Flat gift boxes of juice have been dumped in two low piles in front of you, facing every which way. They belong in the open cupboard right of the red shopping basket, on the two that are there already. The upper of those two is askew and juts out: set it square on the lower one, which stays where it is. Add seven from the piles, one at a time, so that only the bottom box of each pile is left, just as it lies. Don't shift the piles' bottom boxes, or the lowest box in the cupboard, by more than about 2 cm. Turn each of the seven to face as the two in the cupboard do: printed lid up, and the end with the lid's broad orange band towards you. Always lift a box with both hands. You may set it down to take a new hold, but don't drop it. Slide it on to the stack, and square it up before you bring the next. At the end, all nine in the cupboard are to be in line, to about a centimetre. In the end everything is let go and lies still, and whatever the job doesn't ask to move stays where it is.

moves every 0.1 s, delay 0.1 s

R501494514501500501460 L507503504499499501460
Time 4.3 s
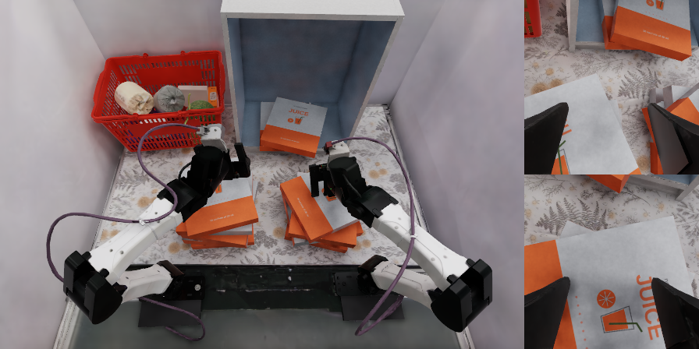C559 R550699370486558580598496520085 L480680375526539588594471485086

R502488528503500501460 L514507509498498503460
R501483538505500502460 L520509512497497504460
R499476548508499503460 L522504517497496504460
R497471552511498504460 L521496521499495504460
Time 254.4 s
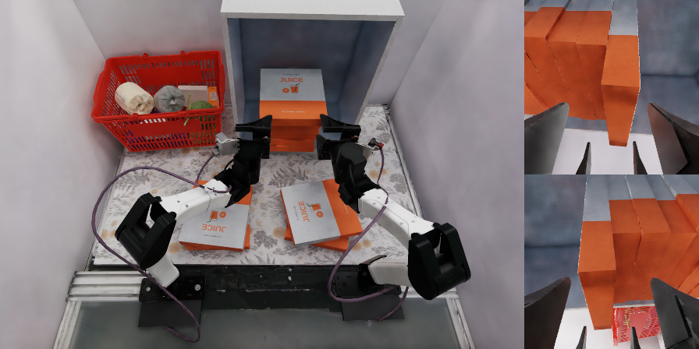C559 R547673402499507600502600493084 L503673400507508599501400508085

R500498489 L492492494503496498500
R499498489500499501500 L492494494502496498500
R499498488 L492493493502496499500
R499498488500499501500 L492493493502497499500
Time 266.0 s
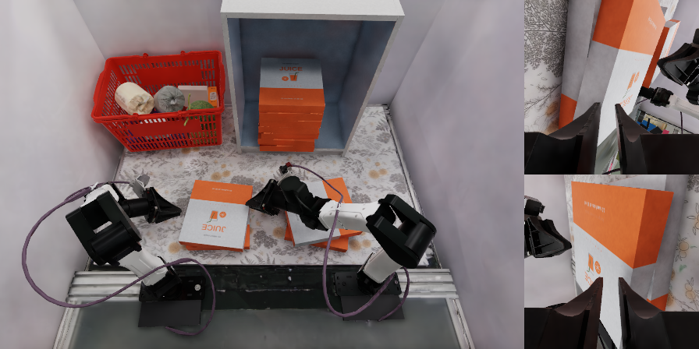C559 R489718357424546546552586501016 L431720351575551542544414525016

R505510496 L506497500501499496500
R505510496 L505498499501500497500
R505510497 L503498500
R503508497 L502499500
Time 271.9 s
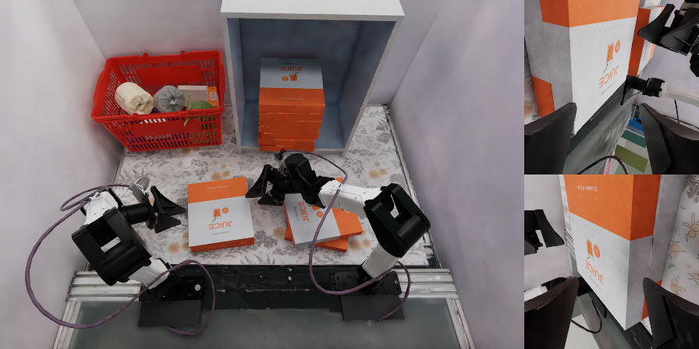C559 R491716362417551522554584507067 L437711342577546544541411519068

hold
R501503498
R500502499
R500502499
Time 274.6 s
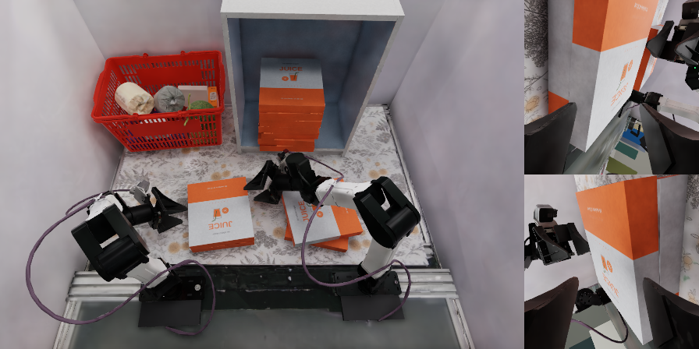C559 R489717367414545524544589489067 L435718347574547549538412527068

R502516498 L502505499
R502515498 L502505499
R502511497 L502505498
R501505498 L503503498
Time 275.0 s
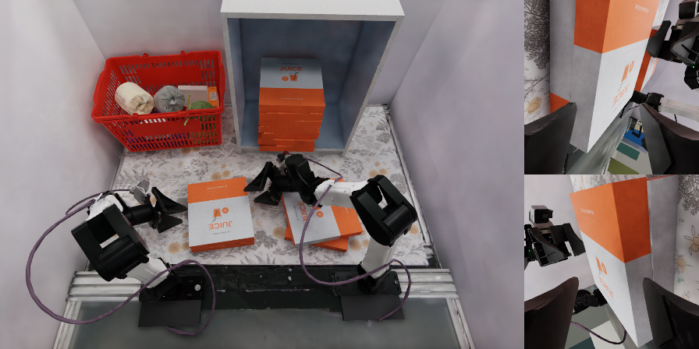C559 R489720367415546524545589488067 L435719347573547549539412526068

R501502499 L502502499
R501502499
R501502499
R501502499
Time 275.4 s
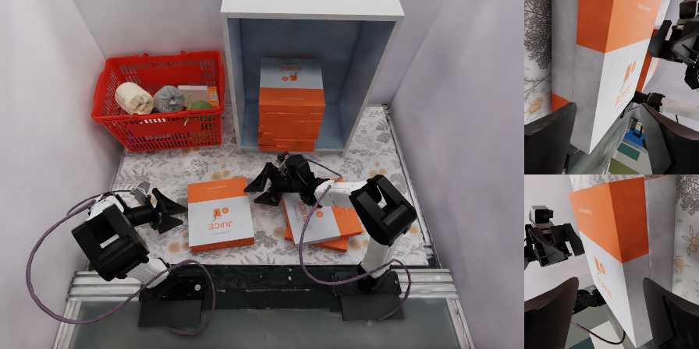C559 R489720367414546524544589488067 L436719347573547549539412526068

R501502499
R501502499
R501502499
R501502499
R501502499
R501502499
R487496501500501500500 L512496501501500498500
R474489503500502501500 L523492504502500497500
R472489499498499501500 L526489502502500495500
R471487495497495502500 L520484504504498494500
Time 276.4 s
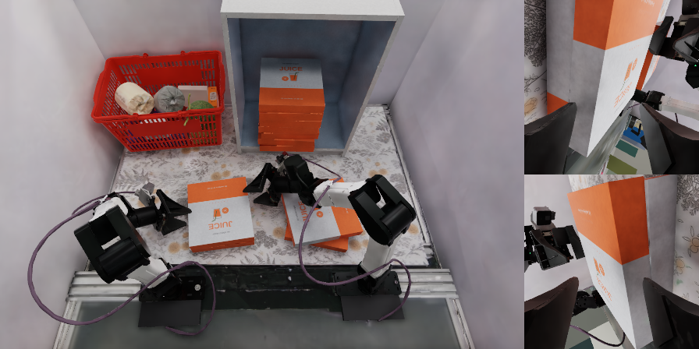C559 R487721366415547523545588488067 L440720346575547547539412527068

R476484502498493503500 L512484497503495492500
R475484505500490504500 L515483486500493488500
R468482512500494505500 L519482478500493487500
R463481516501500506500 L525482472498493486500
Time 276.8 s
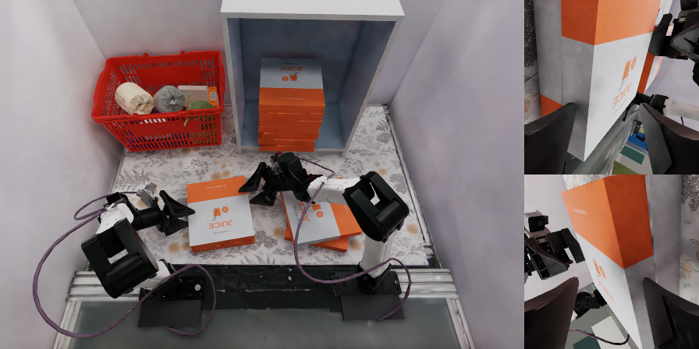C559 R484722368415550518548586484067 L441720344570548553541412524068

R460478518503509507500 L528484472497494486500
R459475518504515508500 L531485471495495486500
R500500500500500500500 L500500500500500500500
R500500500500500500500 L500500500500500500500
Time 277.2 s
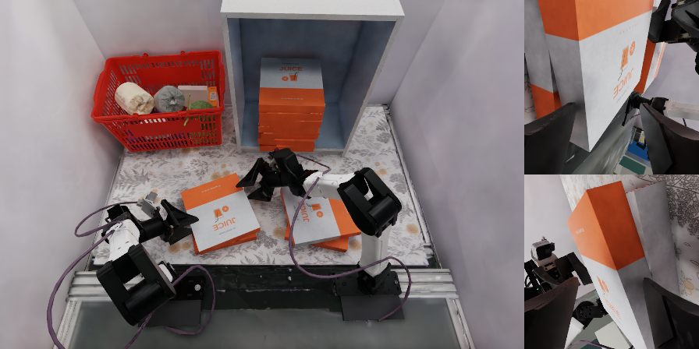C559 R482723373418552525548586481067 L446719338568547557541412523069

R502500493499495501500 L498500504
R500499494499496501500 L499496502503500501500
R499497497 L499495503504500502500
R498496499 L499496502503500501500
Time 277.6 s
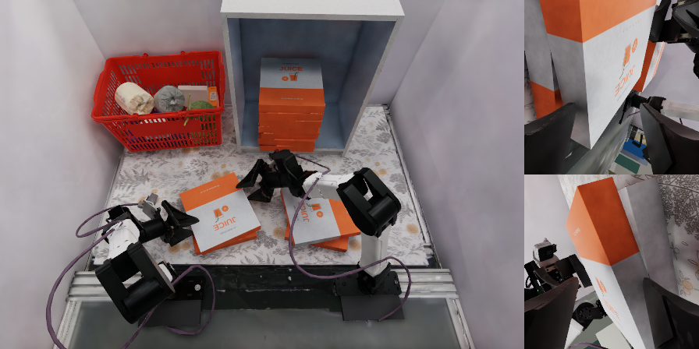C559 R483724371417552521549585481067 L445719338569547555539412526069

R498496499 L499497502
R498496499 L499497502
R494488504506495504500 L495495506501502500500
R490480508511492508500 L491493510499504499500
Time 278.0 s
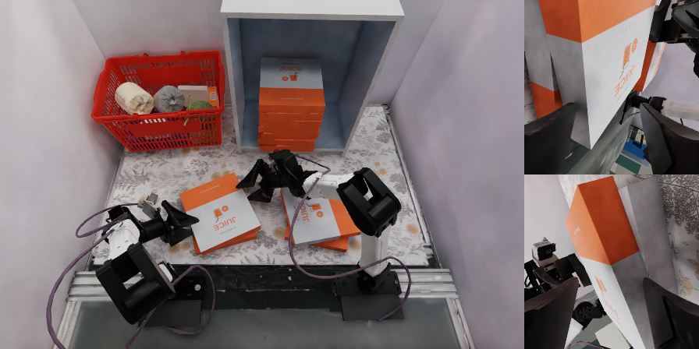C559 R483724371417552521549585482067 L445719338569547555539412526069

R484478500508491509500 L496492509501503497500
R477476493505491509500 L503492507503502496500
R474475495503497508500 L515490494503500494500
R470475496503500508500 L521488487501499491500
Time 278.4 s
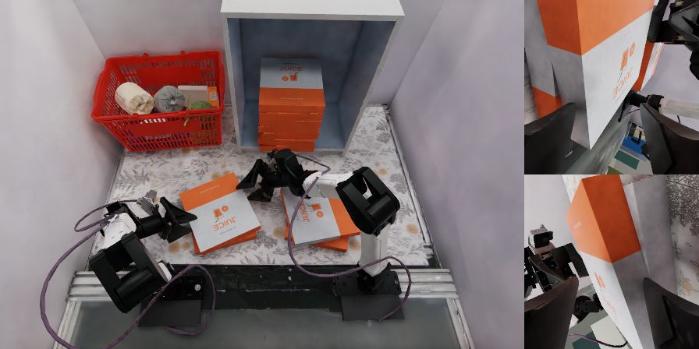C559 R482723371415549517548587486067 L444719340571546554538411526069

R472480496501506507500 L522491483499498491500
R473484495500510506500 L523493480496497490500
R483480504502510505500 L512492483495498492500
R494476512504508504500 L500490485494498494500
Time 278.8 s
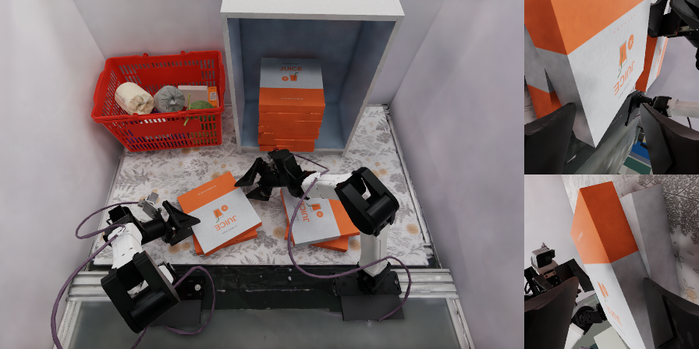C559 R481723374417550526547587482067 L447718336568546558542412521068

R499475513504505503500 L494490488493498495500
R503468519506506503500 L487488494496500498500
R505462525507507503500 L485488496499502502500
R506451515505507503500 L482483507500506503500
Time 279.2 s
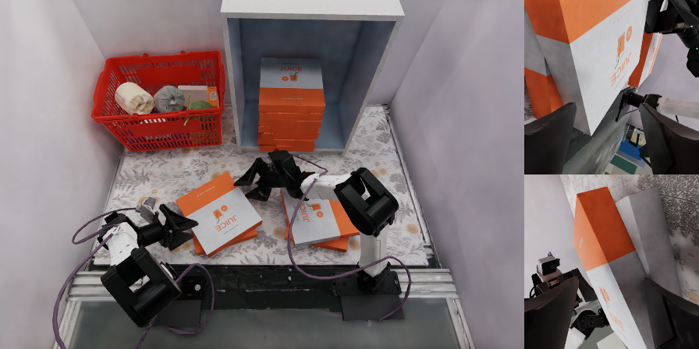C559 R481724374418551527547586480067 L445716334569545557537411527068

R505440504504507504500 L479479516499509503500
R506441487504506503500 L480477528500509502500
R507448477503506503500 L483479534500508501500
R508463469501505501500 L487482534500506501500
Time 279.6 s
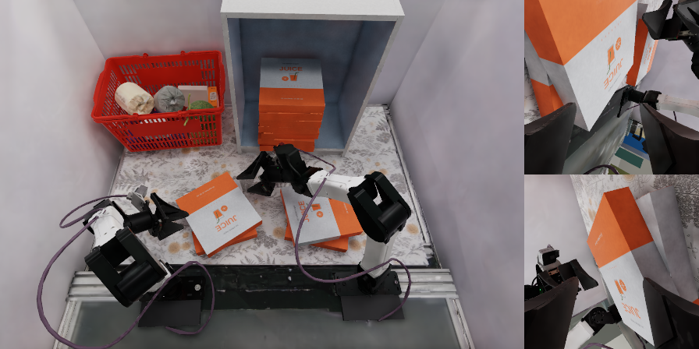C559 R484710373418548531544588482067 L438710342572546552541411522068

R510480462498506500500 L490483539500505499500
R509487461498507499500 L491483544500504499500
R509486460500508500500 L493483548500504498500
R504483461502508503500 L497485550500504498500
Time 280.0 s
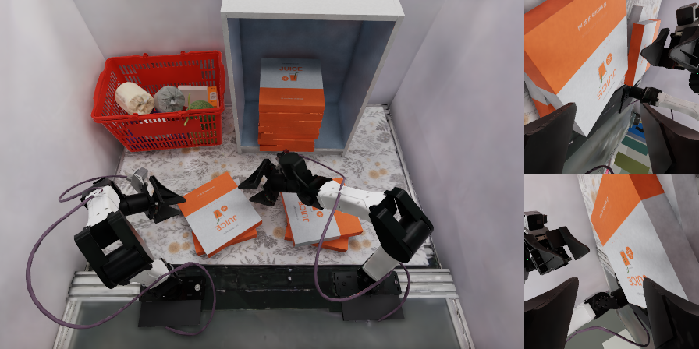C559 R487708359420551530547586479067 L436706353576547546543412519068

R502481464504508505500 L500487551500504498500
R500482466504509506500 L503489551500505498500
R497486468504510507500 L507492551501505498500
R496489469504510507500 L510495551501505498500
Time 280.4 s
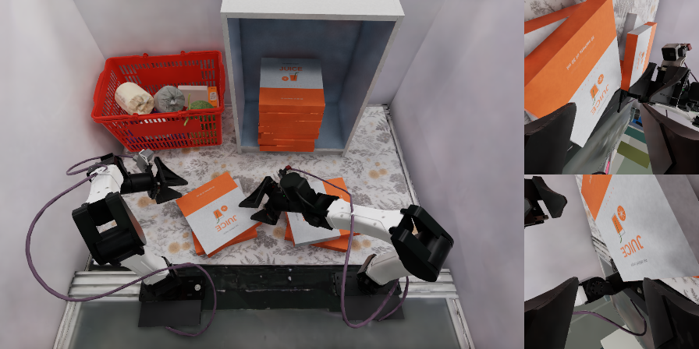C559 R487708345420551531547586479067 L437704365578547540544412517068

R496492469504511507500 L513498549501505498500
R493499474503511506500 L516502545501504498500
R491503479502512505500 L518505541501504499500
R490505486502512505500 L518507534501503499500
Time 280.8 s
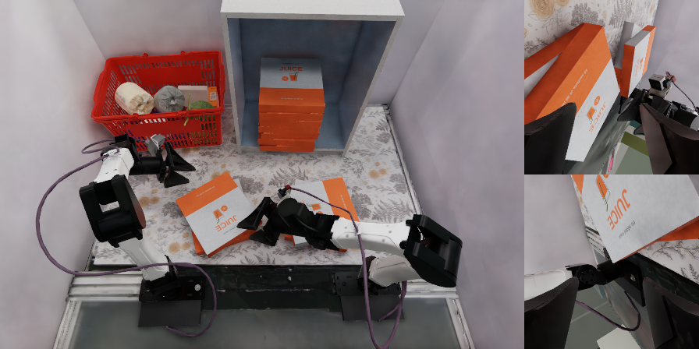C559 R486712329421551532547586480067 L442706379582547533545412514068

R491502494502511505500 L514504528
R494503503502510505500 L507508518500500499500
R496501509502509505500 L502511509499499499500
R497499511502508505500 L500514505498499499500
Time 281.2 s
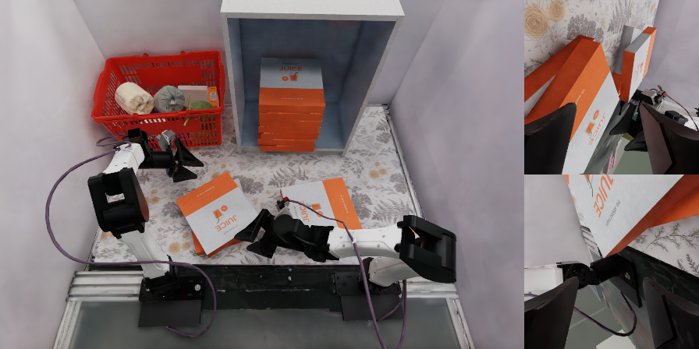C559 R485716325422552535547586478067 L446708383583547531545412513068

R496497509502507505500 L500514502497499499500
R496497508502506505500 L501515501497499499500
R497498507502505505500 L501515501497499499500
R497500506502505505500 L500515502
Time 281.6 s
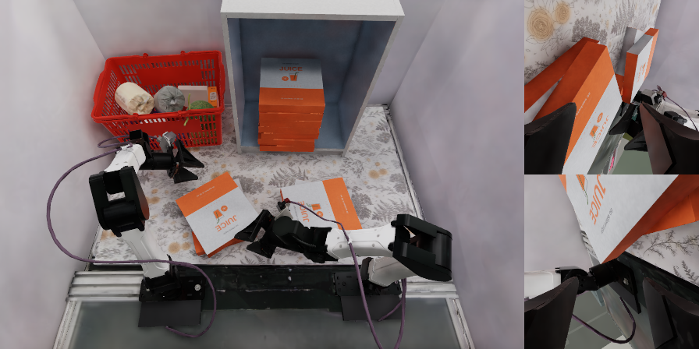C559 R485719326422551537546586478067 L446711384583547531545412514068

R497500506502505505500 L500514502
R495498507502504505500 L498513503500499500500
R494496507502504506500 L496512504
R494493507502503506500 L496511505501499501500
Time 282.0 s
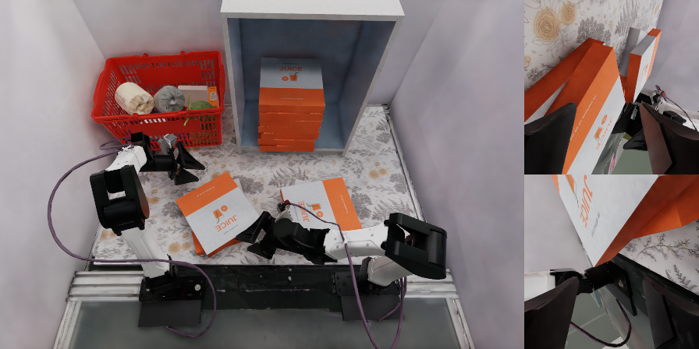C559 R485721326423551537546586478067 L446714384583547531545412514068

R495492506502503505500 L497509504
R496491506502503505500 L498507503
R496491506502503504500 L498507502
R497491506502503504500 L498507501
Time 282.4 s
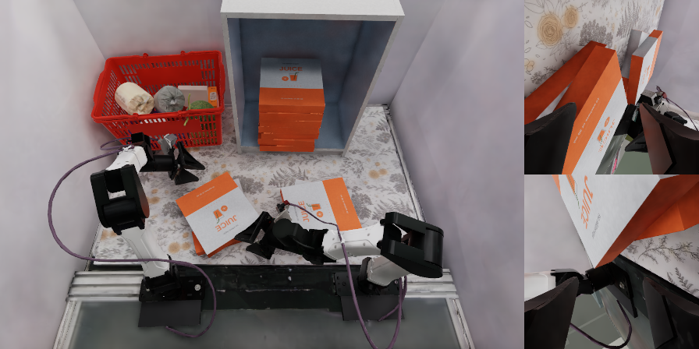C559 R484722326422550538545587478067 L446714384583547531545412513068

R497492506502503504500 L498507501
R498493505502503503500 L498506501
R499495505501503502500 L498504501
R500498504501503501500 L499502501
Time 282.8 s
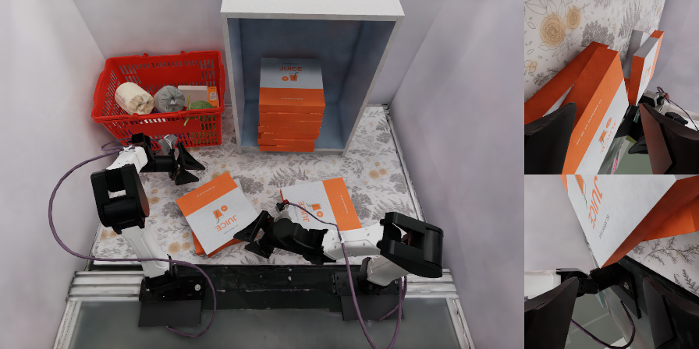C559 R483720327421547539542588479067 L446716385583547531545412513068

R500499502
hold
hold
hold
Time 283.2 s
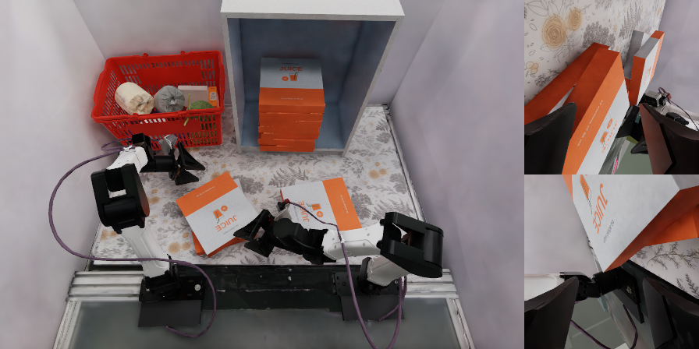C559 R483719328421546541541589479067 L446716385583547531545412513068

R500501498
R500501498
R500501498
R500501498
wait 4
R497499501501501496500 L501498498501504505500
R493496503503503493500 L502497497502509509500
